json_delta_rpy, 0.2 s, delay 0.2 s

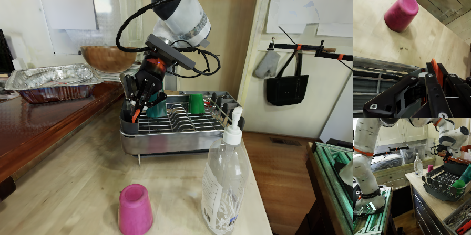R 658 253 180, -1 70 -71, 69 52 50, 8. Camera 391 608 384, 35 -83 -44, -91 -41 4

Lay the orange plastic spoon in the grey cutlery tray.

{"arm": {"position": {"x": -6.5, "y": 2.8, "z": 33.7}, "grip": 0.00}}
